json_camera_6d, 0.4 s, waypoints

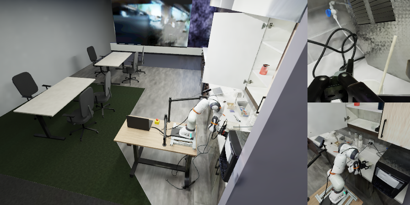R 1041 462 1995, 76 35 -56, -61 69 -40, 70. Camera 1646, 0 -84 -54
{"arm": {"position": [1.041, 0.462, 1.995], "rotation": [-0.242, -0.639, -0.730, -0.609, 0.686, -0.398], "gripper": 0.070}}

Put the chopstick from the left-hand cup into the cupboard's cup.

{"arm": {"position": [1.070, 0.355, 2.128], "rotation": [0.233, -0.707, -0.668, -0.565, 0.460, -0.685], "gripper": 0.088}}
